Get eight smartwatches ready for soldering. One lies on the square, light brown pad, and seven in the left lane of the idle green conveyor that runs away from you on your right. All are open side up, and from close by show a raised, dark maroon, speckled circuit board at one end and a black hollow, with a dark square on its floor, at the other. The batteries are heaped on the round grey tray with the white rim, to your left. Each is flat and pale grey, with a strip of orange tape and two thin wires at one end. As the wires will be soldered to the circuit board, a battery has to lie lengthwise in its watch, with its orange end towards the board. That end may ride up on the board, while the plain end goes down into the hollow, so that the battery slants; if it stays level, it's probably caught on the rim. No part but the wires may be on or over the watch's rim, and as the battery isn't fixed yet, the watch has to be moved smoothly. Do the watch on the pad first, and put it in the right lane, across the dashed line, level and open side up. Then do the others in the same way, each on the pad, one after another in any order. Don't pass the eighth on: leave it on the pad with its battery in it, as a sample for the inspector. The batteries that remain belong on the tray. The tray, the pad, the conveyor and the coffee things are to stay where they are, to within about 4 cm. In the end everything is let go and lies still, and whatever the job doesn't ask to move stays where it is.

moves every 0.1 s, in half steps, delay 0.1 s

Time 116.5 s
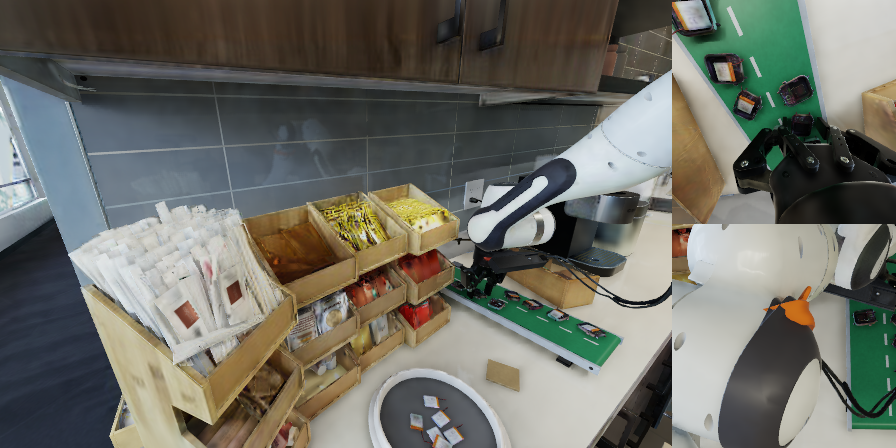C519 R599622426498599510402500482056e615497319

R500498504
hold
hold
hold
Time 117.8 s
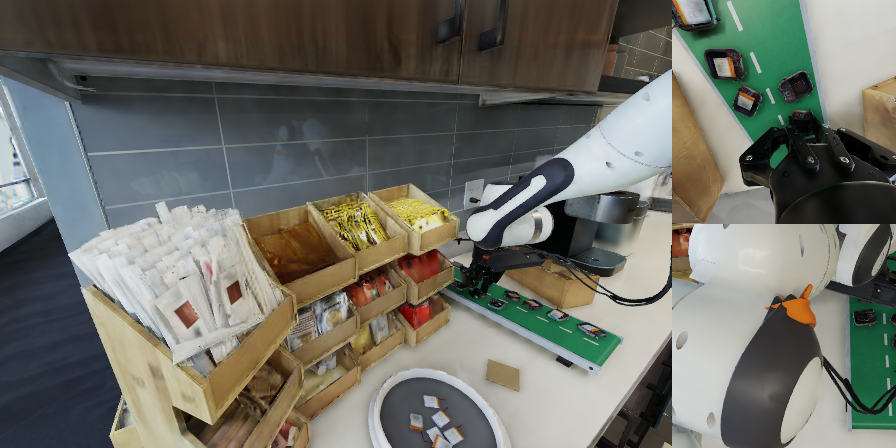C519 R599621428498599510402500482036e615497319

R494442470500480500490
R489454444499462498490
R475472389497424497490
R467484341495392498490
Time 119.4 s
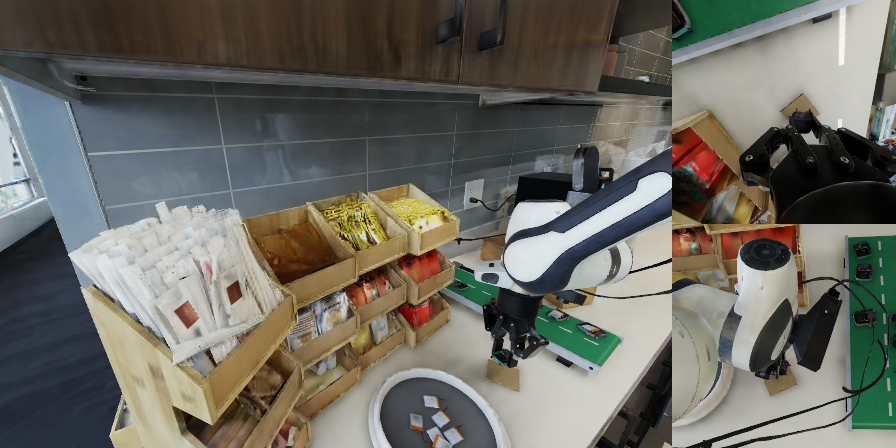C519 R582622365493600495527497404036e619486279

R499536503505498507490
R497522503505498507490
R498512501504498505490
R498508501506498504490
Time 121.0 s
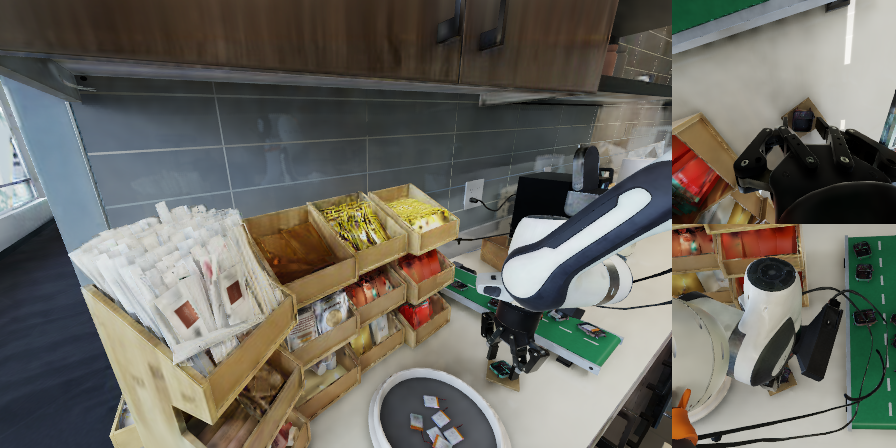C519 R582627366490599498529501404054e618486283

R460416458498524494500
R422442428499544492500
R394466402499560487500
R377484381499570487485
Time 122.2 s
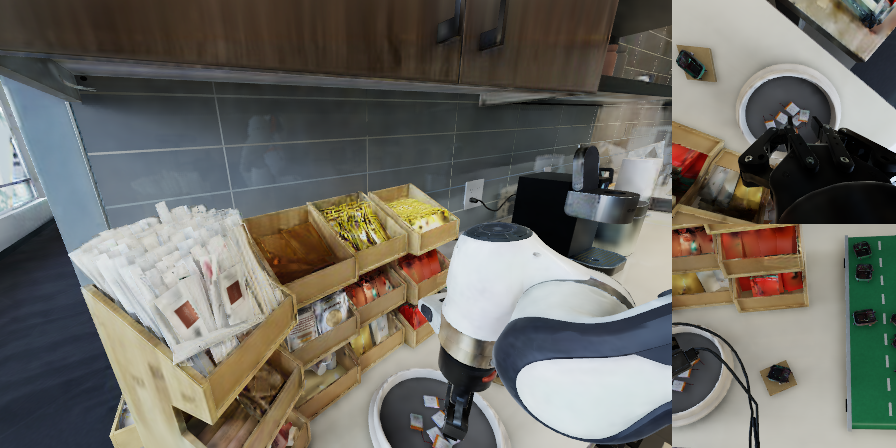C519 R537616328498600507451505413039e616488260

R486498497496514495500
R494500502496510495500
R497500503498508494500
R496498501498506494500
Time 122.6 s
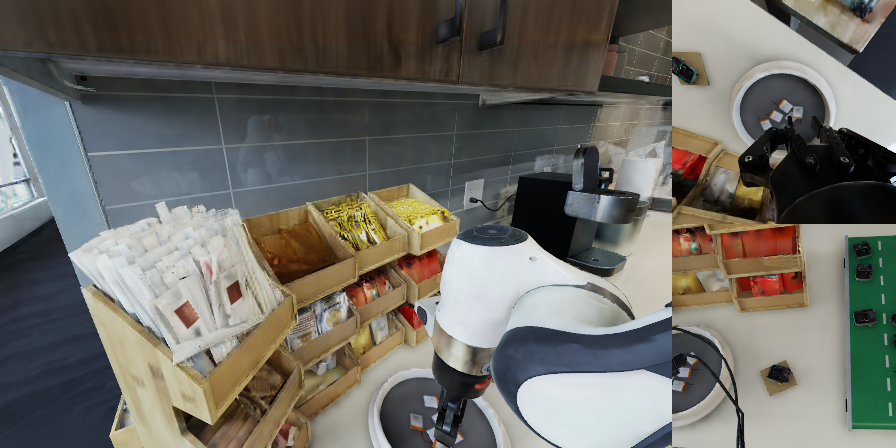C519 R535616327497600507446505416039e616488260

R496496501498506494500
R496496501498504494500
hold
hold
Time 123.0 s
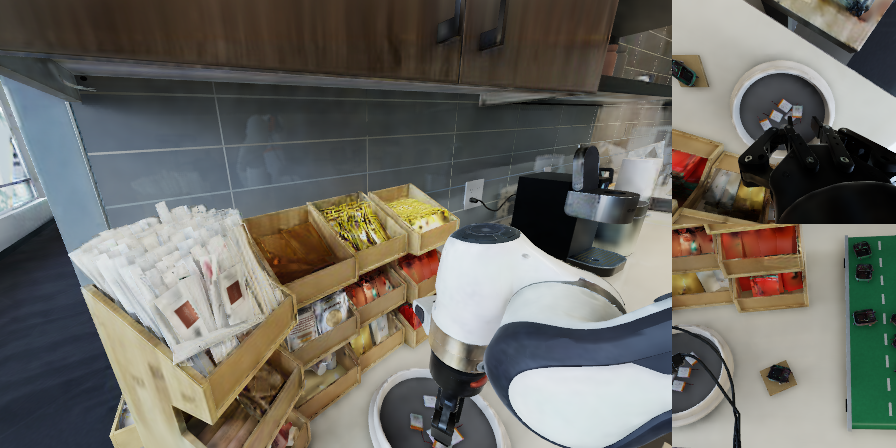C519 R534616327499600506444504417039e615488260

hold
hold
hold
hold
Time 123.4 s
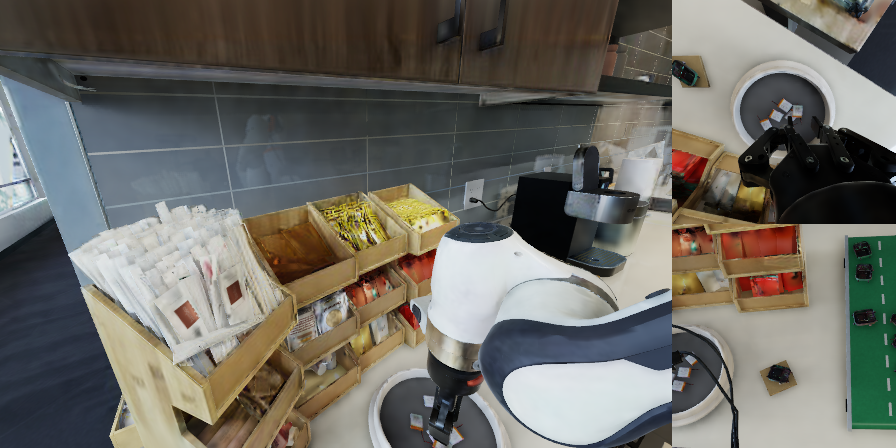C519 R534616327500600506444505417039e614488261

hold
R504506499505502502500
R506512500508504503500
R506534500508504503500
R508554503509502505500
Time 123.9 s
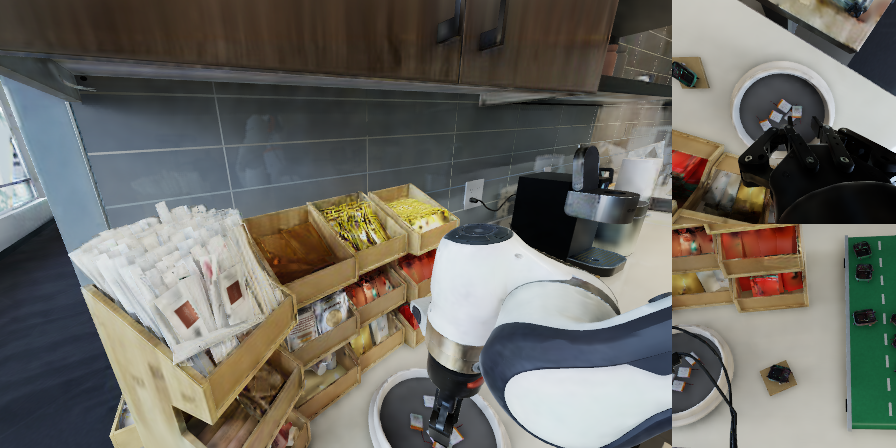C519 R534616326500600507443506418039e614488261

R509558505506502504500
R507554506
R502536506
R500522506
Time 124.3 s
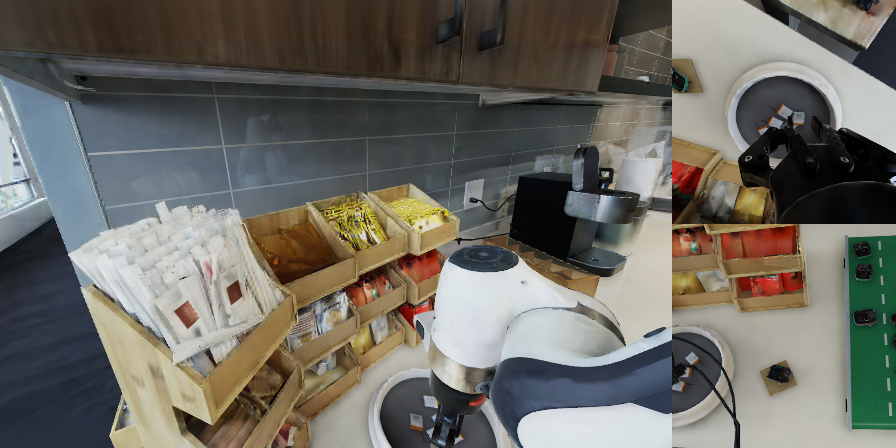C519 R535623326500600508443507418039e611488264

R500512504
R500506504504500505500
R500508504504500505500
R500512506504500505500
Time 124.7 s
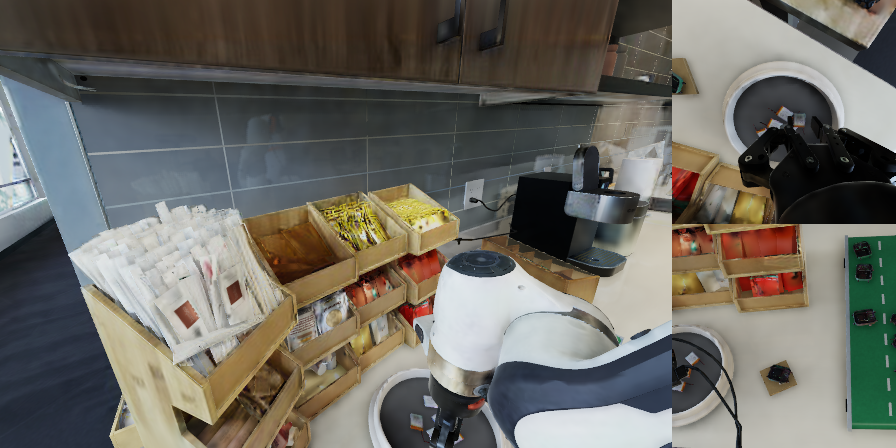C519 R535624326500600508442506419039e610488266

R501516504
R503520503
R503516503
R503512503
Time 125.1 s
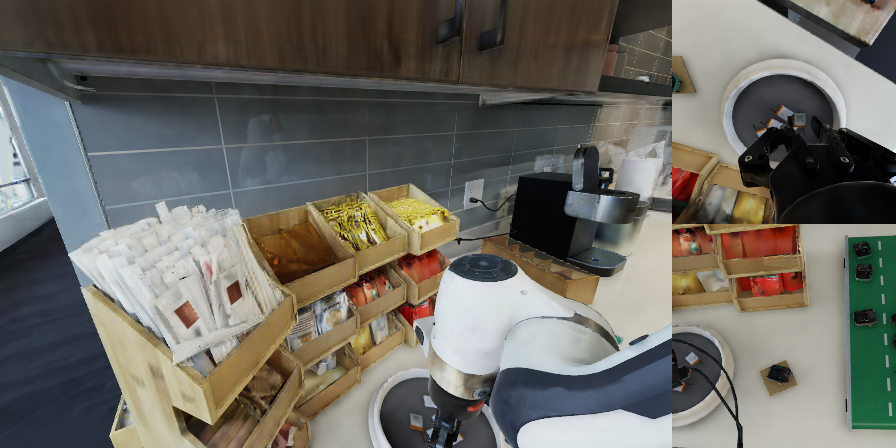C519 R535626327499600509442506419039e609488267

R503508503
R503506503
R503506503
R503504503
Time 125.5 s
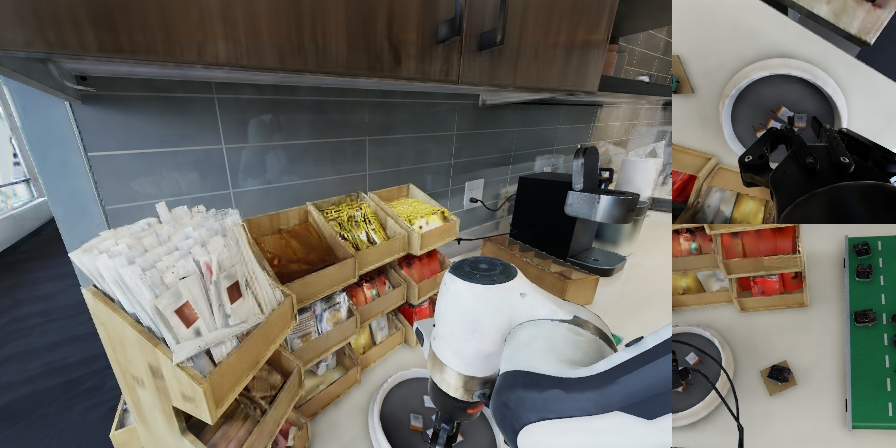C519 R535626327499600509442506419039e609487268

R503504501502500499461
R503502501502500499461
R500500500500500500463
R500500500500500500474
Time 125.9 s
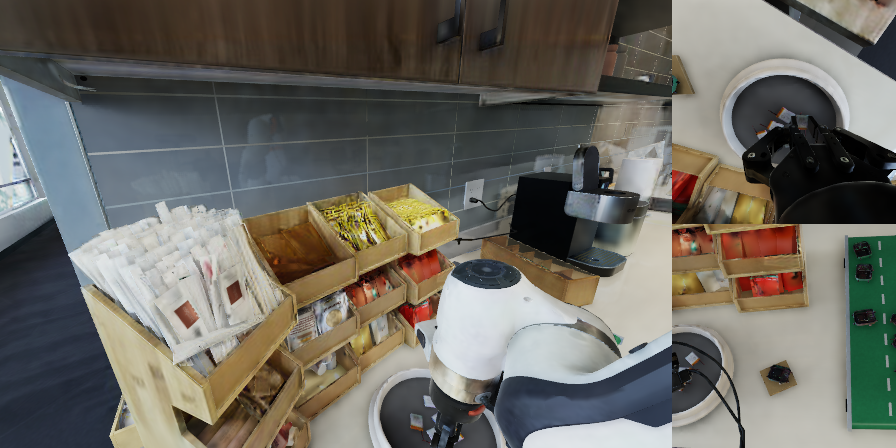C519 R535627327498600510442507419024e609487268

R502490499500500500479
R502478499500500500479
R501450497496500500479
R503420497490500497490
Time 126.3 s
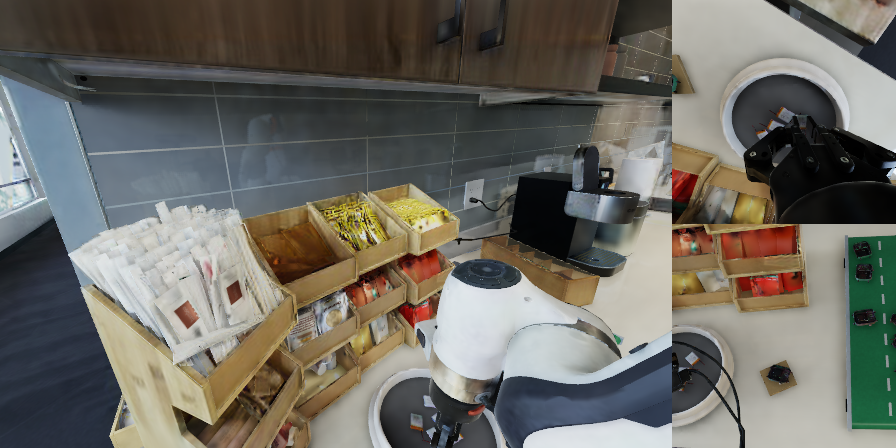C519 R535627327498599510442507419021e609488267

R500420494484498498490
R494430491480496497490
R495452487483496500490
R494472485486496501490
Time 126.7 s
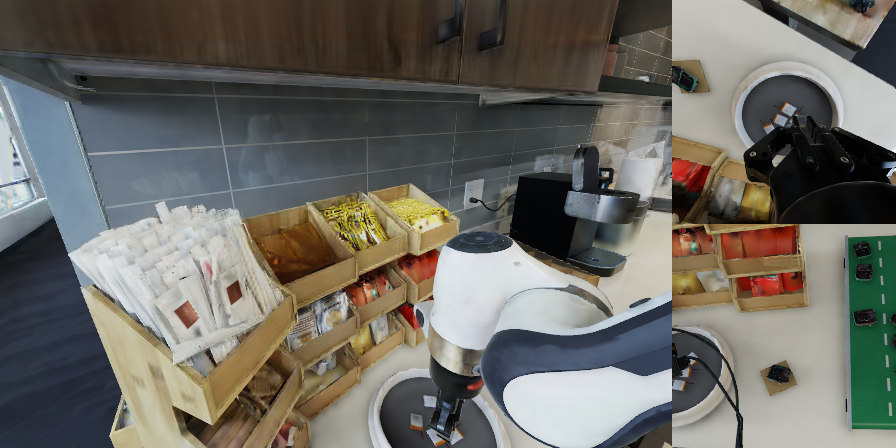C519 R536619329501600506441505419021e612488264

R495482483490496502490
R494484481490496502490
R493484481492496501490
R493484483492496501490
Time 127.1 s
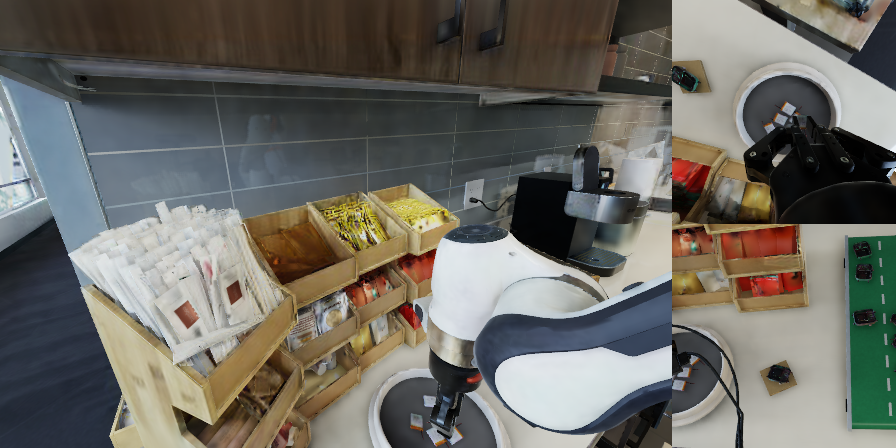C519 R536618328501600503442503419021e613488264

R494484490494498500490
R495488493
R499492498
hold
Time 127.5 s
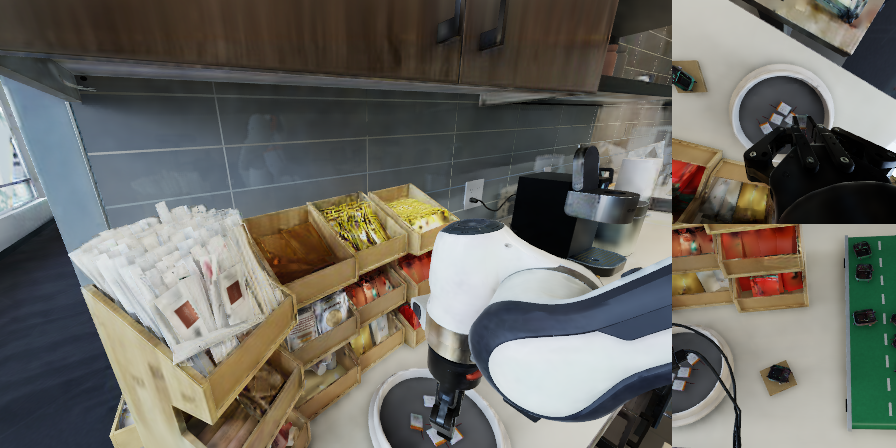C519 R535616327500600500443500418021e614488263

hold
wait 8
R506502504500508500490
R512502508500514500490
R535502527500546500490
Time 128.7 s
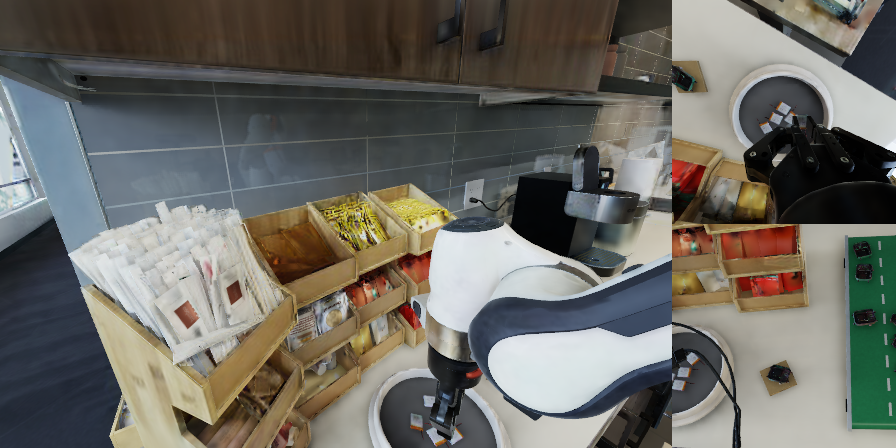C519 R535615327500600500442500419021e614488263

R557502546500576500490
R582502566502606499490
R599500577502624499490
R605500581504634499490
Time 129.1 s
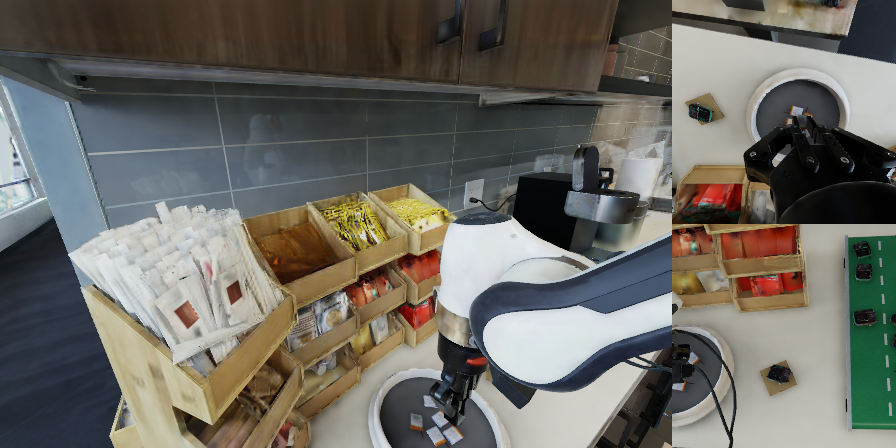C519 R542616333500600499416499446021e614488262

R607498580503640497490
R607498580501642497490
R607498578501642497490
R605500579501642497490
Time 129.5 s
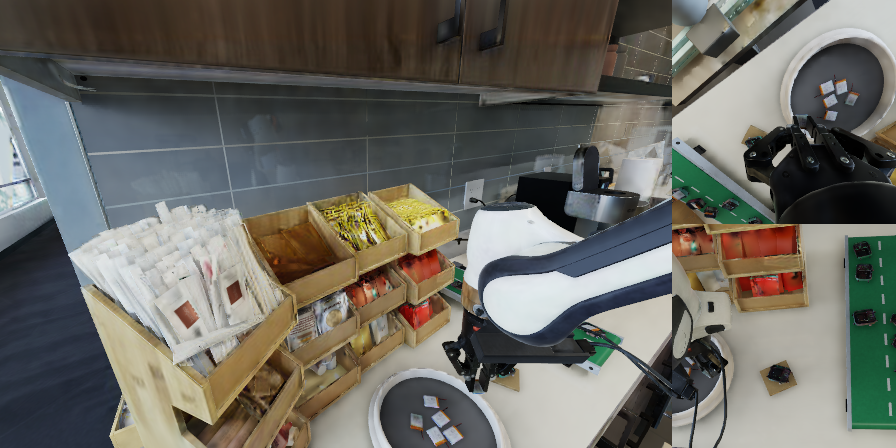C519 R558616346500600499401500514021e611489259

R604500577501642497490
R598506573499636498490
R593510571499632498490
R567526555499602498490
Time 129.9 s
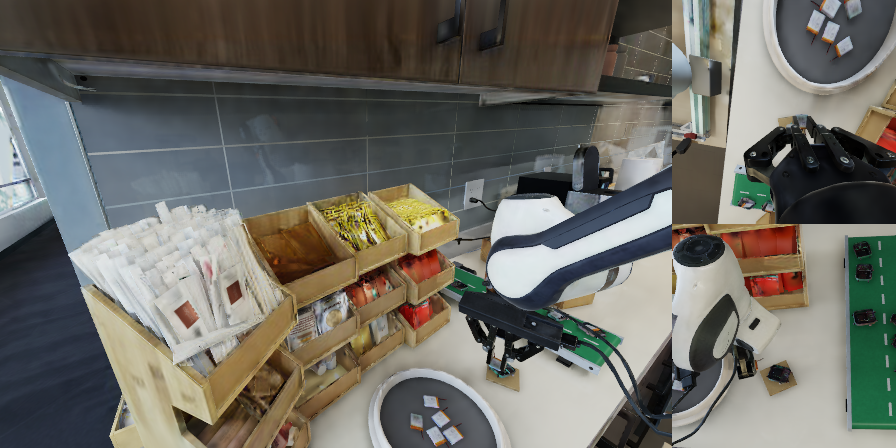C519 R575615358500600500434500575021e607489261

R542542541500576500490
R513552527500544500490
R499560518500524500490
R492552512500512500490
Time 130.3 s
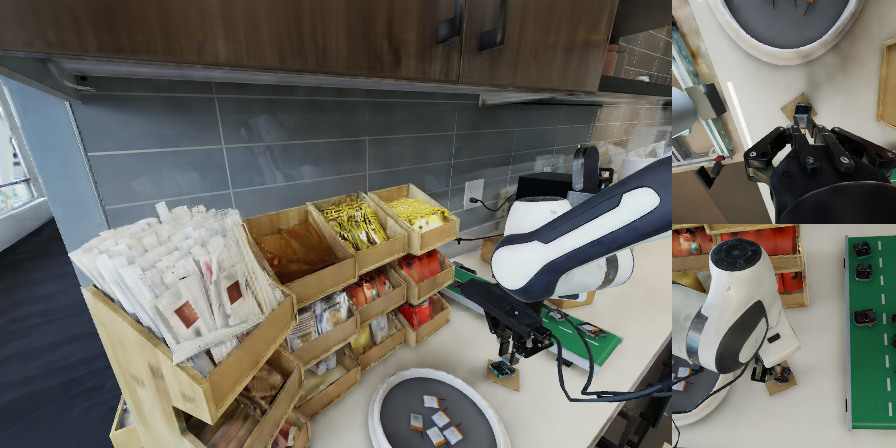C519 R583619363500600500466500594021e604489267

R494544511502506499490
R496530510
R500522511
R502516510
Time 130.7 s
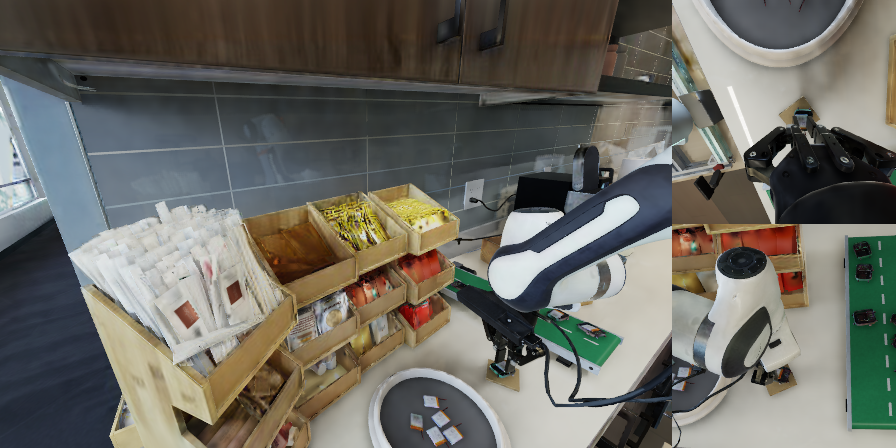C519 R582624364499600499469501595021e605488272

R502512510
R502512510
R502512510
R500510506
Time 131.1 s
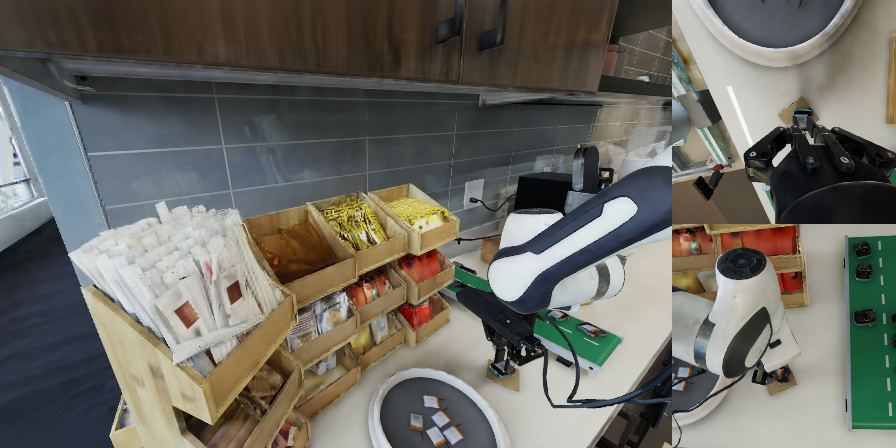C519 R582625364499600500470500595021e605488273

R501508504
R501504502
hold
hold
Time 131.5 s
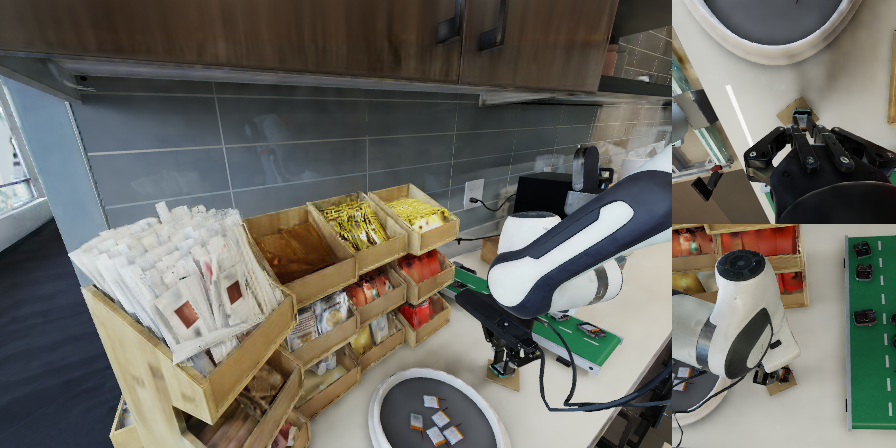C519 R582626365500600500470500595021e605488275

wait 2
R501500502
R501500504
R501500504
R502502506
R500502504
R499502503
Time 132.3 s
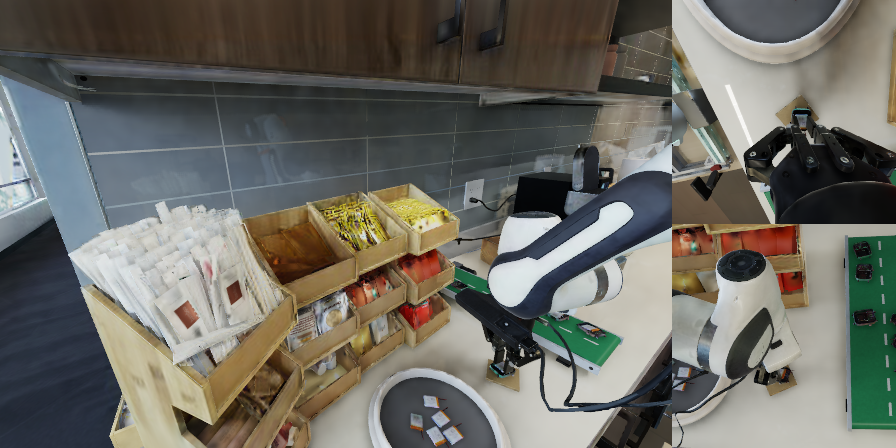C519 R582626365500600501470500595021e605488275

hold
hold
hold
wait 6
R499500503498500501527
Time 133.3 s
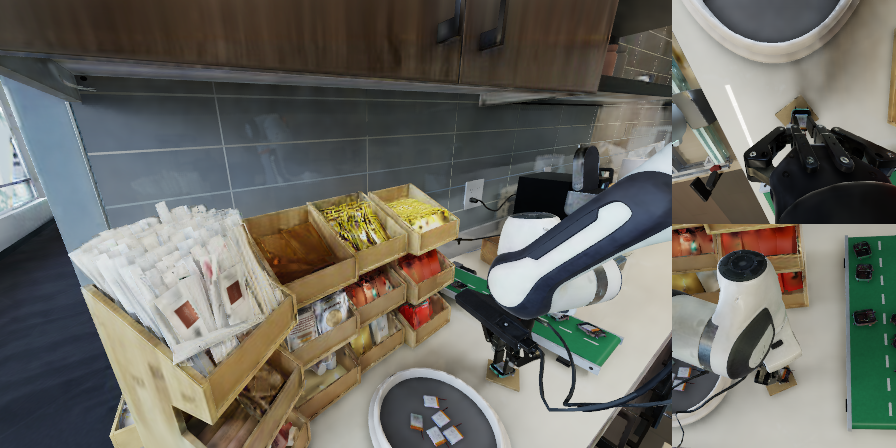C519 R582626366500600500470500595021e605488276

R500500500498500501527
R500500500498500501527
R501500497500500500518
R501506497500500500509
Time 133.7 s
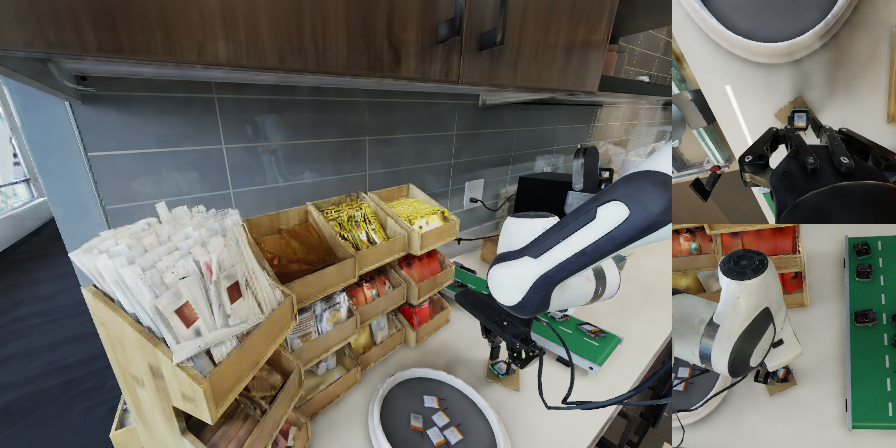C519 R582626366500600500470500595043e605487277

R501510497
R501516497
R501520497500502500500
R502516499
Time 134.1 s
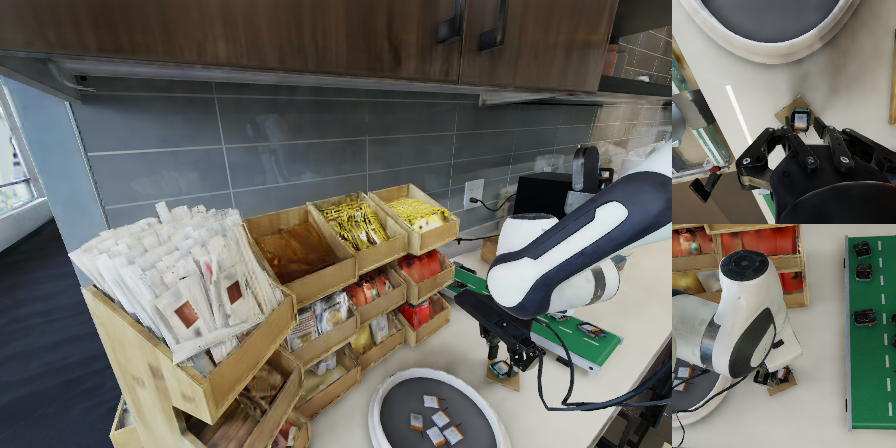C519 R582627366500600500470500595047e605487278

R504512499
R504508499
R502504499
hold
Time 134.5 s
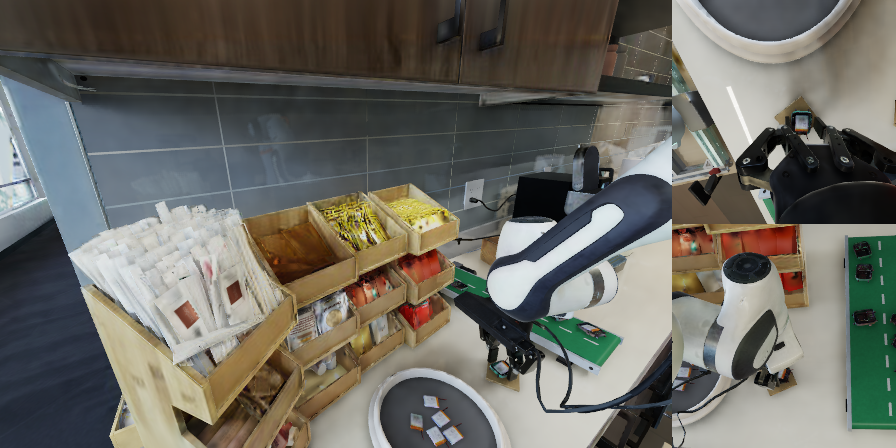C519 R582629366499600499471501596047e606487280

hold
hold
R504502499
R505502496
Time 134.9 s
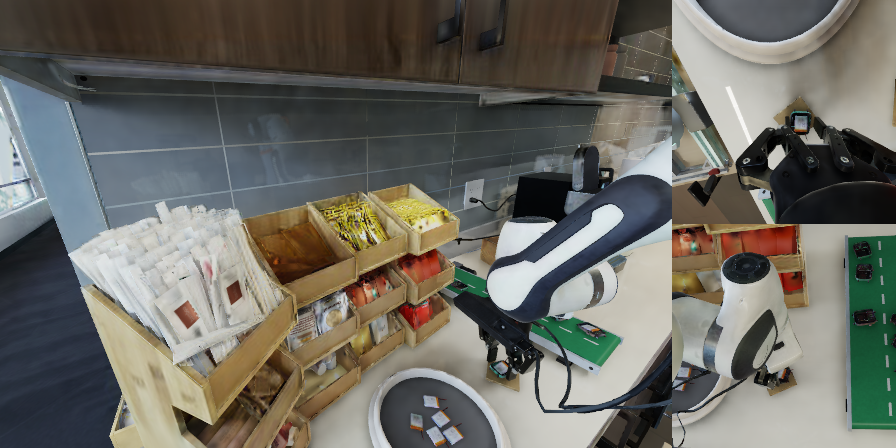C519 R582629366499600500471500596047e606487280

R505502496
R503502497
hold
hold
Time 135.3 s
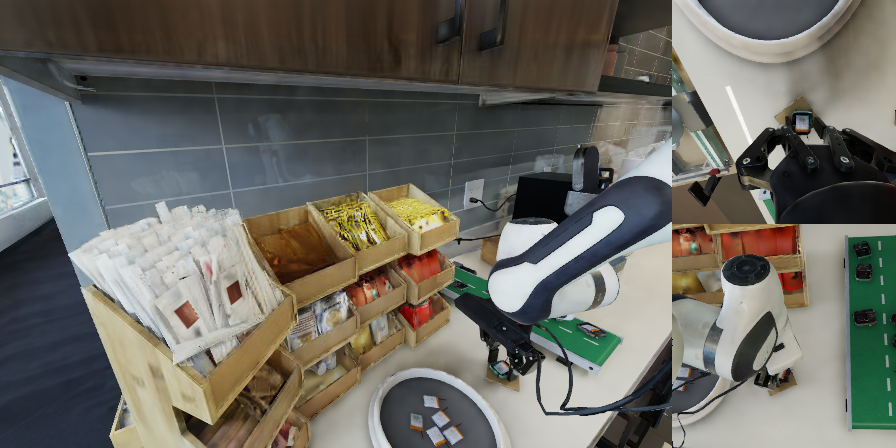C519 R582629366500600500471500596047e606487280

hold
hold
R500498500500500500460
R500498500500500500460
R500498500500500500460
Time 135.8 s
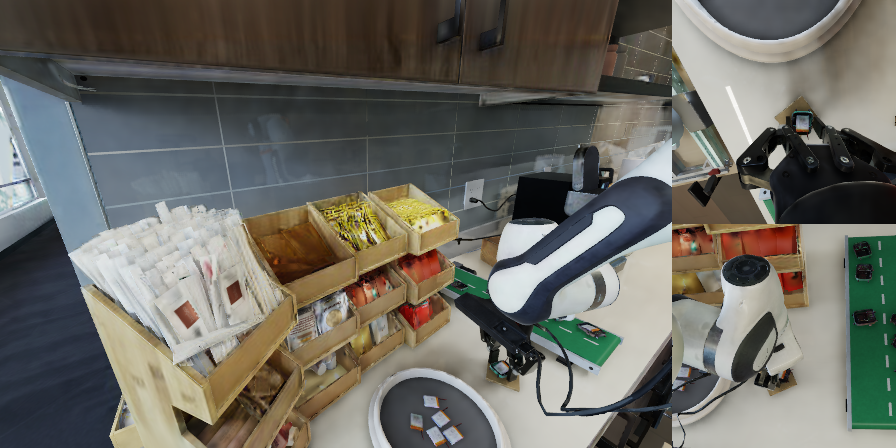C519 R582629365500600500471500596040e605487280

R500498500500500500464
R500494500500500500464
R500488500500500500464
R500462500
